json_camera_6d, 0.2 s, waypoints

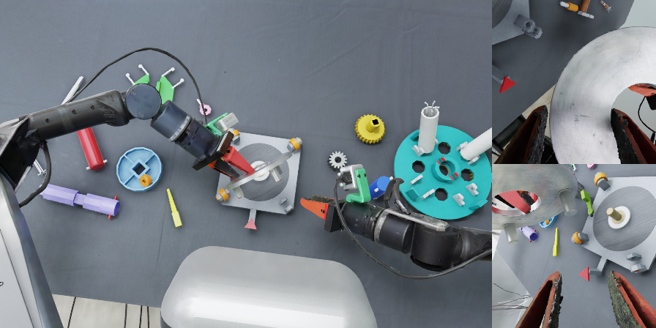R 126 74 841, -71 -24 66, 69 -5 72, 32. L -9 20 868, 75 56 34, 56 -27 -79, 45. Camera 1027, 0 -26 -96
{"right": {"position": [0.126, 0.074, 0.841], "rotation": [0.139, -0.969, -0.205, 0.688, -0.054, 0.724], "gripper": 0.032}, "left": {"position": [-0.009, 0.020, 0.868], "rotation": [0.348, -0.782, 0.516, 0.557, -0.271, -0.785], "gripper": 0.045}}

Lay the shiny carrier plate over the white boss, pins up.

{"right": {"position": [0.124, 0.060, 0.838], "rotation": [0.177, -0.959, -0.223, 0.658, -0.053, 0.751], "gripper": 0.032}, "left": {"position": [-0.005, 0.012, 0.858], "rotation": [0.336, -0.765, 0.549, 0.545, -0.318, -0.776], "gripper": 0.030}}
